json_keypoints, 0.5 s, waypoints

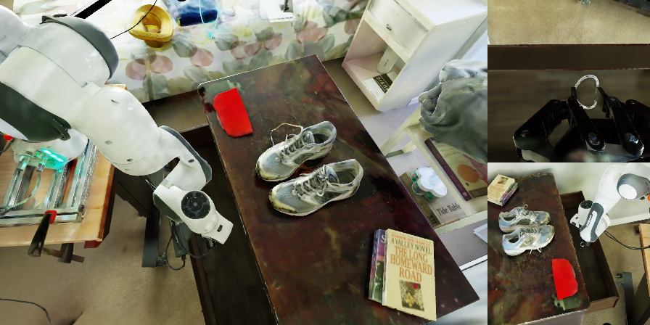R 449 -259 -229, -2 2 -100, -27 96 2, 34. Camera 568 -474 731, 2 46 -89, 100 -4 -1
{"arm": {"points": [450.8, -260.7, -108.8, 456.0, -285.0, -229.3, 441.2, -232.7, -228.2]}}

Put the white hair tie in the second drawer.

{"arm": {"points": [461.6, -272.0, -160.6, 464.6, -280.1, -280.7, 458.9, -260.8, -280.5]}}
